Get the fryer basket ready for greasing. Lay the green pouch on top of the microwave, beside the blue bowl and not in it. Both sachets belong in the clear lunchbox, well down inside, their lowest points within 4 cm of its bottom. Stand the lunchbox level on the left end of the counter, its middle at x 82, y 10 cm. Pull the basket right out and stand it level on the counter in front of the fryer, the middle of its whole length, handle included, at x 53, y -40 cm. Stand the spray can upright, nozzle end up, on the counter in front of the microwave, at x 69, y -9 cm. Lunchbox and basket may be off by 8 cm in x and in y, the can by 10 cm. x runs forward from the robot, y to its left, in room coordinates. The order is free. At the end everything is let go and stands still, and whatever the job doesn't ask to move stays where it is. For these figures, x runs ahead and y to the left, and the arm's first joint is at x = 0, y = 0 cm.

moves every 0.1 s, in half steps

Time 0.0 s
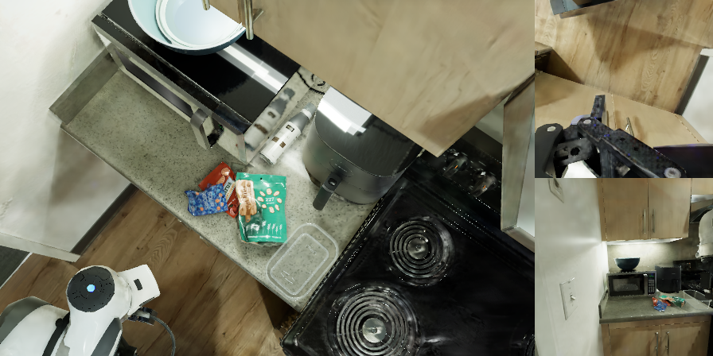C576 R423782248488599490405492529088e398676146

R509508520501508497500
R516516541503518497500
R526526565504528494500
R532534582504534494500
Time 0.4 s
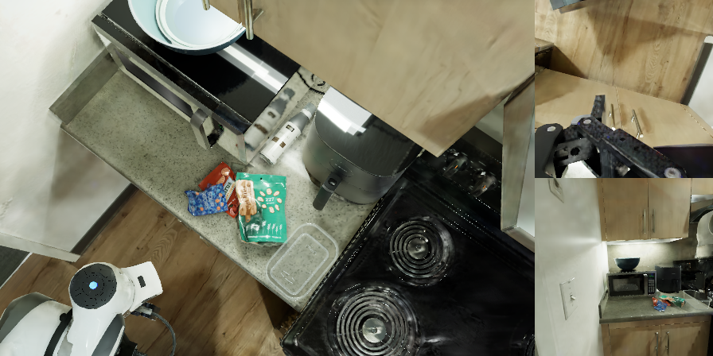C576 R425785253490599493407493536088e399675151

R532534584504534494500
R536536589504536494500
R537536591504538494500
R537534591504538494500
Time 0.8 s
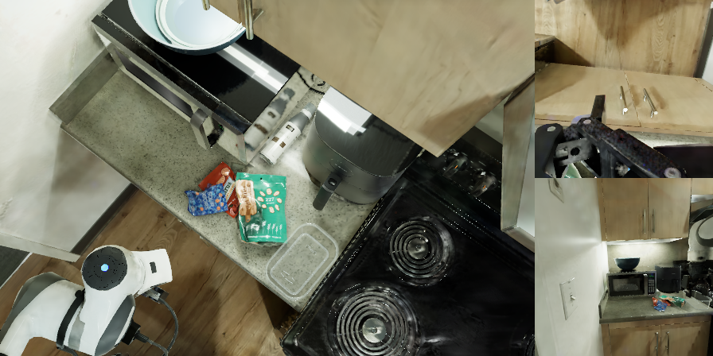C576 R430790265492600498414494551088e401672163

R539538592504538494500
R539540592504538494500
R537542593504538494500
R537544593504538494500
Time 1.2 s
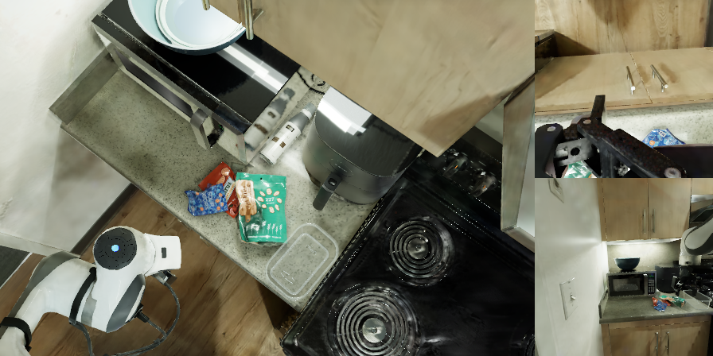C576 R434795275495600502423495564088e403671175

R537546593504538494500
R538548595506538494500
R528536571505528496500
R529538568503526497500
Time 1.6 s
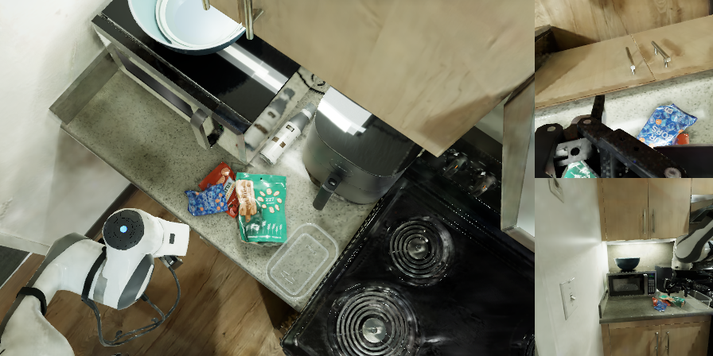C576 R439802288499600505436495576088e407673190

R530538572505530496500
R535544581506534494500
R528536566504526494500
R529542568503526495500
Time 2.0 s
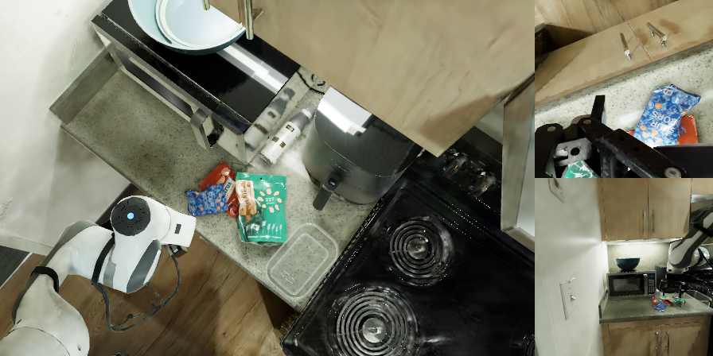C576 R443807297502600508447494585088e409676200

R533544573504528494500
R536548583506532492500
R528540566504524492500
R525542563504522492500
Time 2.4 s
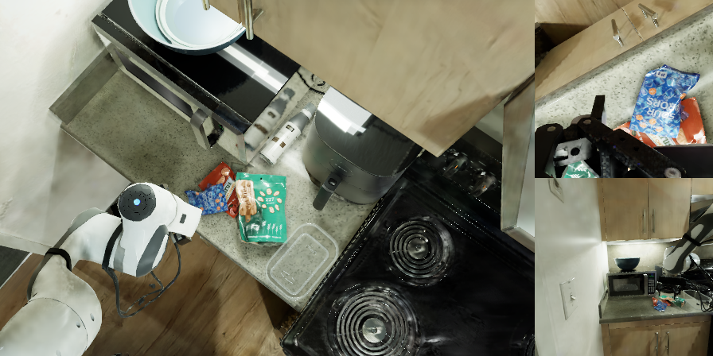C576 R446813306505599510459493591088e411681210

R524536559504522494500
R525532557504520494500
R525528551503518495500
R525524542502516493500
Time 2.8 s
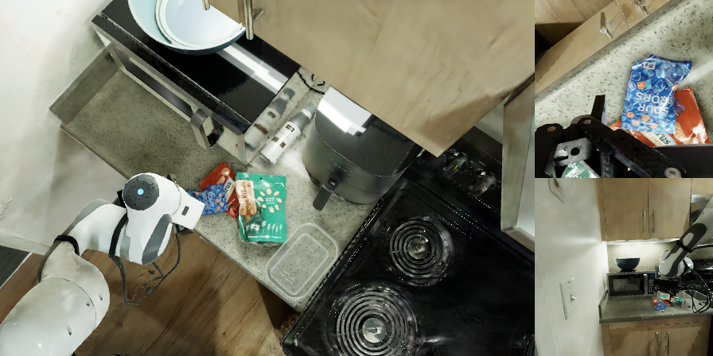C576 R448818312507599511467492594088e412684216

R523520537502514493500
R518516530503510495500
R517512526503510495500
R516510524501508496500
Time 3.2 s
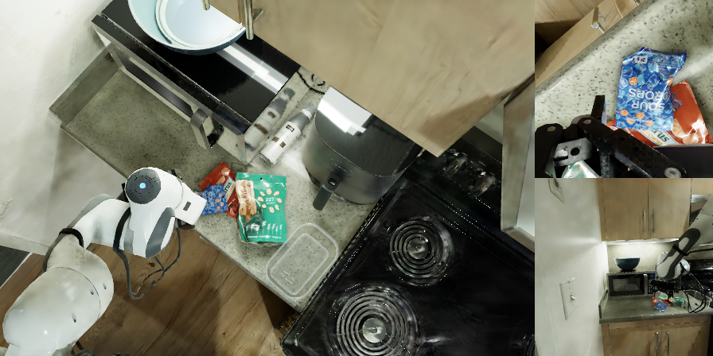C576 R450821317509599511472492596088e412688221

R516510524501508496500
R514510523501508496500
R513508519501506496500
R511504513501504496500
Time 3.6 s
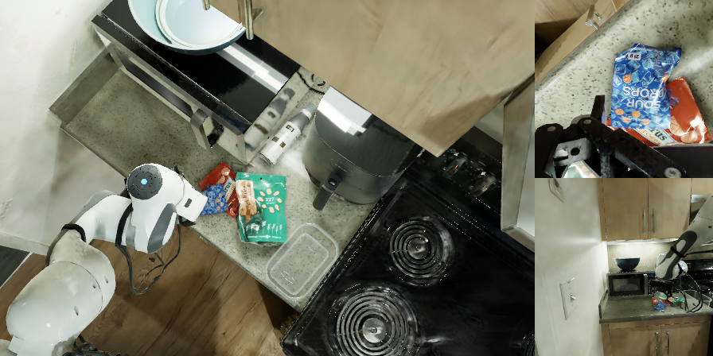C576 R451822319510599511475491596088e412689223

R511502509
R511500507
R510498505
R508498506
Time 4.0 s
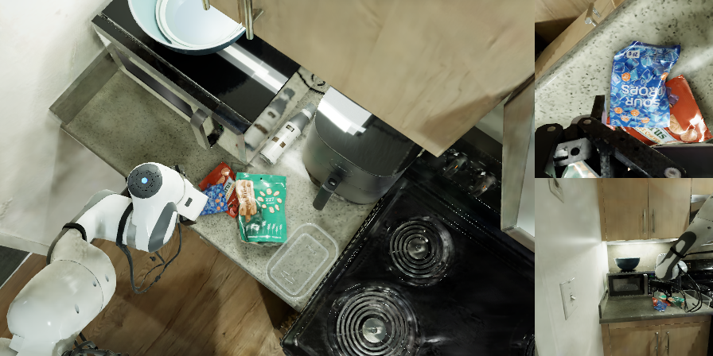C576 R452822320511599511475492597088e412690223

R506500504
R503500503
hold
hold
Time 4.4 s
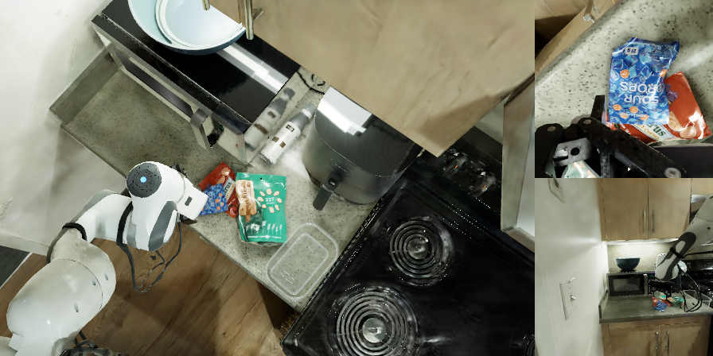C576 R452822320512599512476492597088e412690224

hold
hold
R508524499500502500500
R515546501
R522570503500504500500
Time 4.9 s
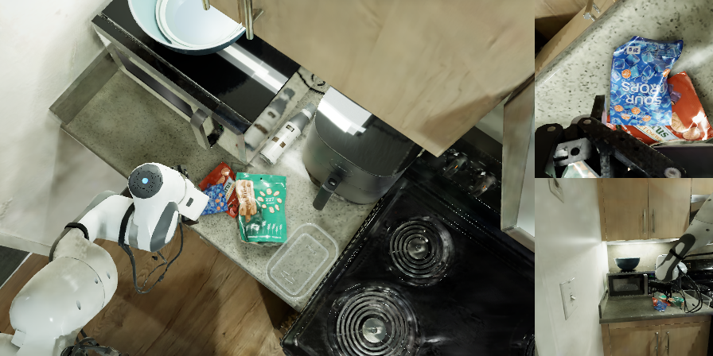C576 R453824320512599512476492597088e412691225

R525582504
R519576506
R515564506
R508552506
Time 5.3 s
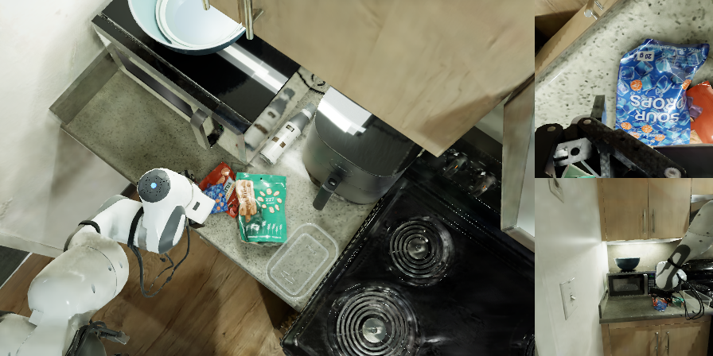C576 R456837320514598511477493597088e414697231

R504546505
R499542504502504506500
R497544503502504506500
R497530503502504506500
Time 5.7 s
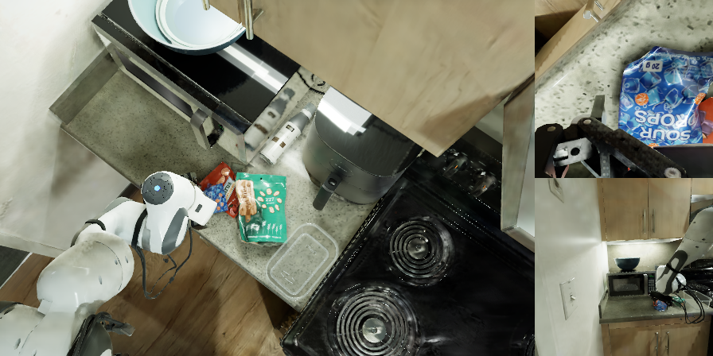C576 R456842320514598511477493597088e415701234

R497518503502502506500
R495508504502502506500
R495500504502502506500
R495500504502502506500
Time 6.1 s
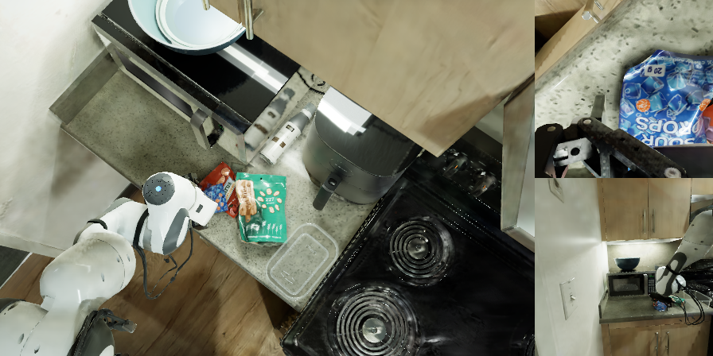C576 R457845320514598511477493597088e415702236

R494500502502502506500
R496500501502502506460
R496500499501500504460
R497500499501498502460
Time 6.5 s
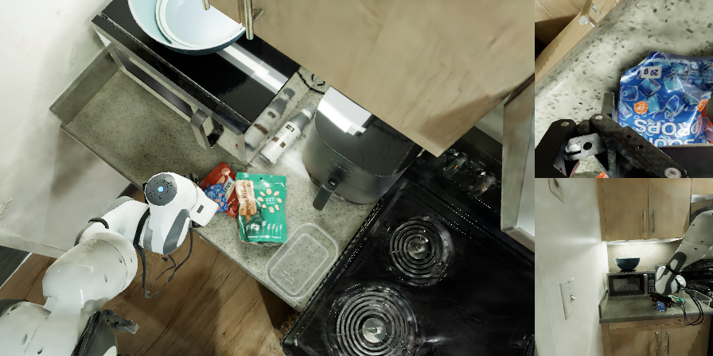C576 R456844320512599511479491597071e416702235

R497500499500498500460
R496504495498498501460
R498506494498498501460
R498506494498500501460
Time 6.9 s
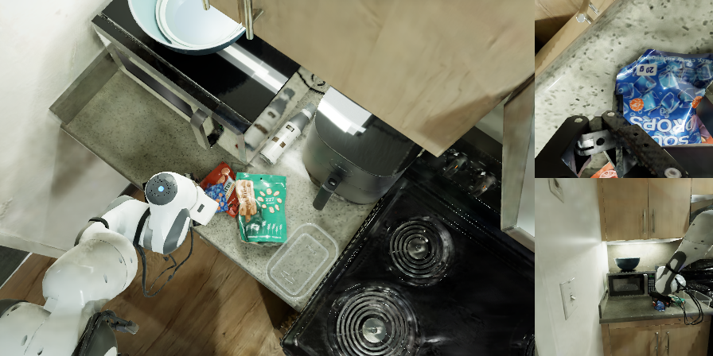C576 R456844321512599512478491597062e416702235

R497506492498500501460
R497506492
R497506492
R497506492
R497506492
R499484496
R499464498
R503428501
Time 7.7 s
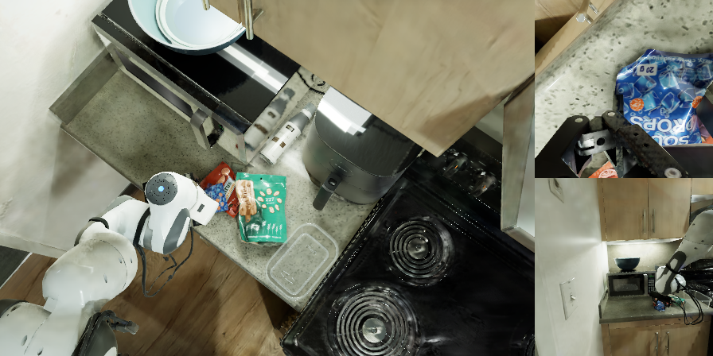C576 R456843321512599512478491597062e416701234

R504392505
R506372504
R509366501
R509386497
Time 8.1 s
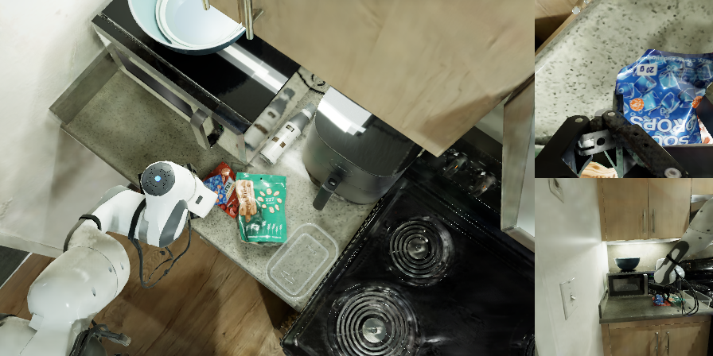C576 R457829324511599512478490597062e415695229

R510406492
R508440491
R507464489
R507478489
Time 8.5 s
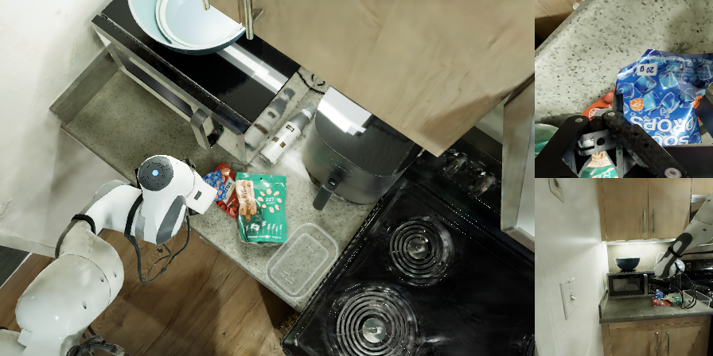C576 R457821324511599513478490597062e414692225

R507484489
R507484489
R507484489
R506484492
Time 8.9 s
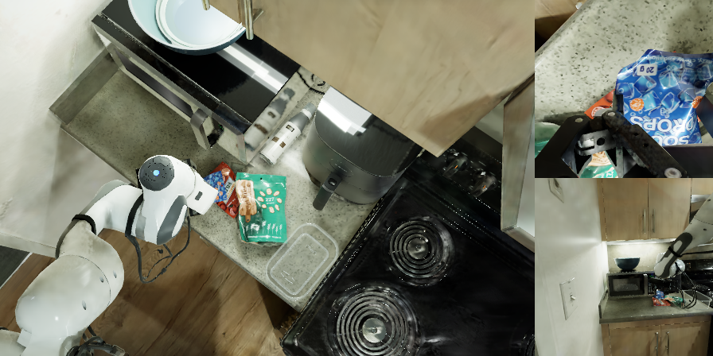C576 R458820323511599512479491597062e414691225

R503486495
R501490497
R499496498
hold
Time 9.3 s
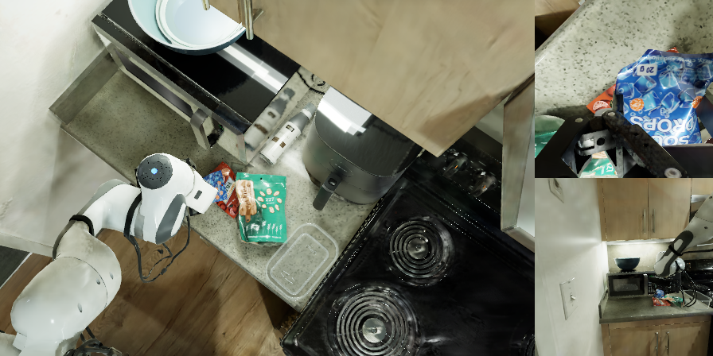C576 R458819323512599511478492597062e413691224

R499504498
R499504498
hold
hold
hold
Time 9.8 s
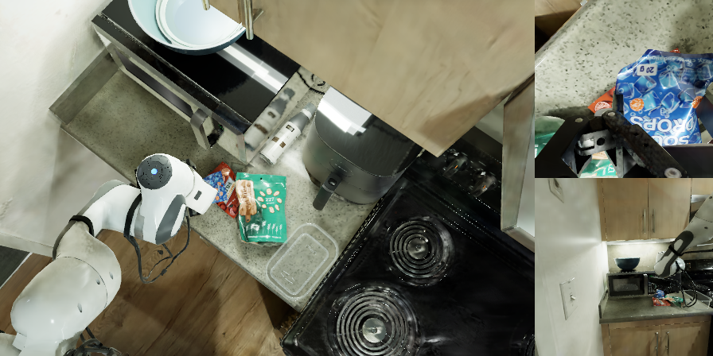C576 R458819322512599511478492597062e413691224

hold
hold
R520500489499494503490
R540498474496488506490
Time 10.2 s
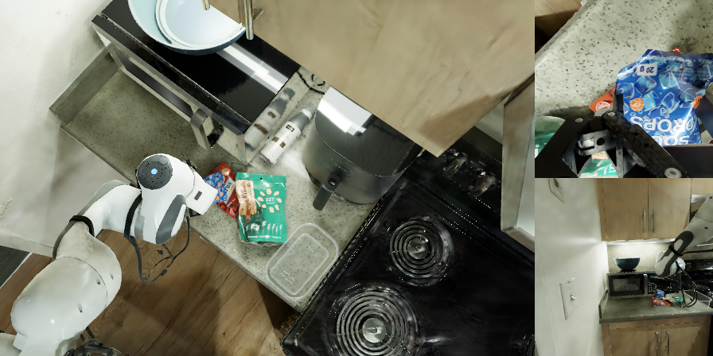C576 R458819322512599511478492597062e413691224

R564496458492482509490
R578492449491478511490
R574490450492476515490
R569488454493474517490
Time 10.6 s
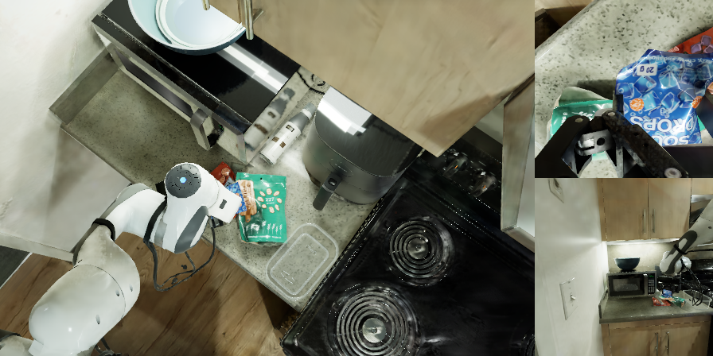C576 R471819313509599506469497595062e419690222

R564488459493472517490
R565488461493472517490
R544490479497478516490
R544492479497478516490
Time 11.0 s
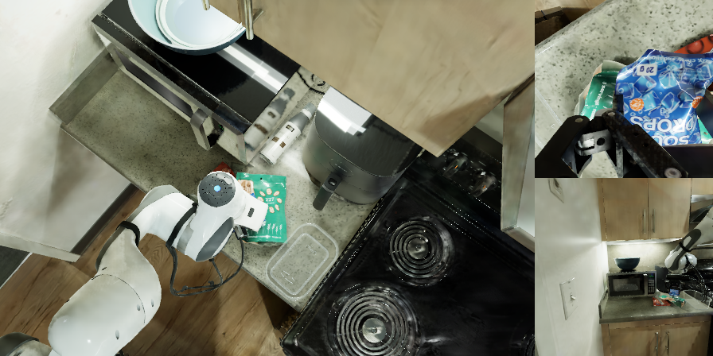C576 R482817305503600501459500591062e424690219

R549494477495476516490
R562496471493474517490
R549498484497480516490
R554502484497480516490
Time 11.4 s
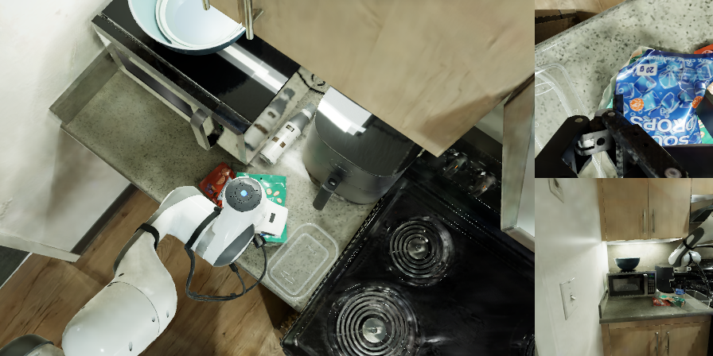C576 R489815298499600497452502587062e427690218

R558504483497478516490
R566504478496476518490
R553506489499480515490
R559506487499480515490
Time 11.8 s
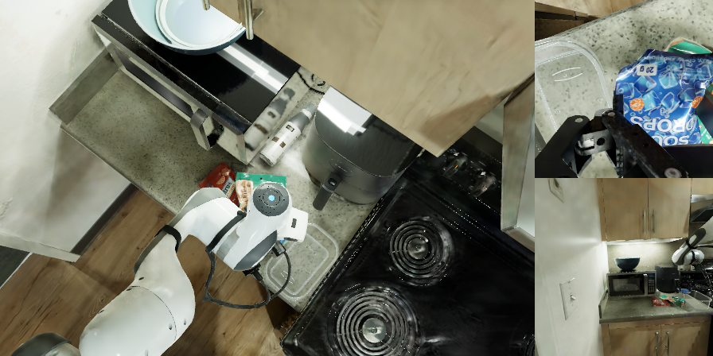C576 R499815291494599492443503582062e432692218

R562506484497478516490
R570506477495474516490
R557506487498480513490
R565508485496480514490
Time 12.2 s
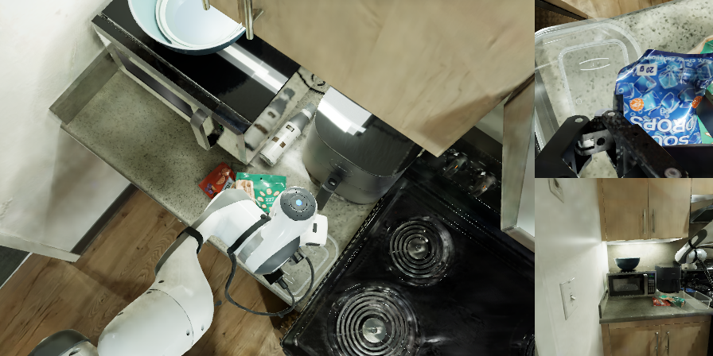C576 R507814285490599488436503577062e437695218

R569508479494476515490
R578506474494474515490
R581522471494474513490
R579538472496476512490
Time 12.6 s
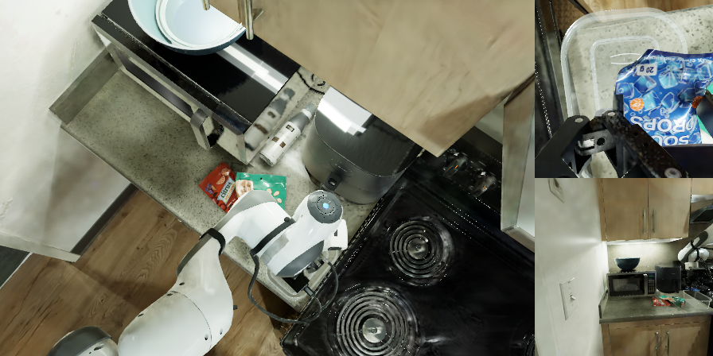C576 R516814279486597482429502570062e443700219

R558560485497480509490
R541574497499486509490
R523562507500490506490
R515558512502492506490
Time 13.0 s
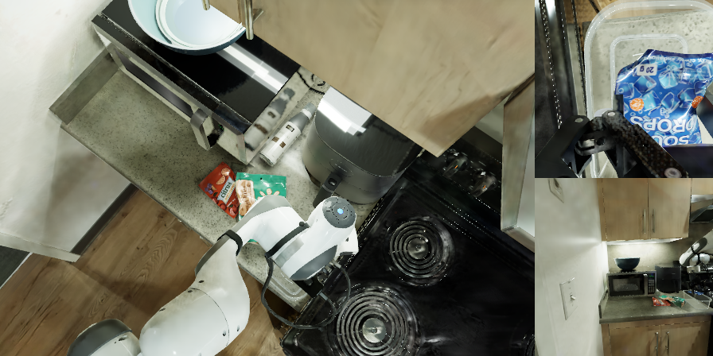C576 R521822276484596479426502567062e448706221

R513550515503492503490
R514546516505494503490
R514542516507494502490
R514538516507494502490
